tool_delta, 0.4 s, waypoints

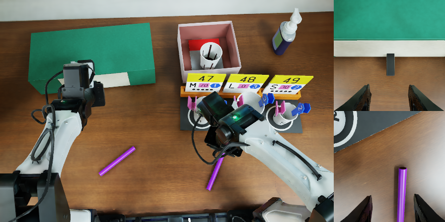R 173 799 202, 9 99 10, 91 -4 -42, 38. L -225 784 368, -7 80 59, 99 0 13, 36. Camera 897, 1 93 36, 100 -1 0

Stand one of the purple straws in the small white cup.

R481521547504485503499 L500500500500500500501
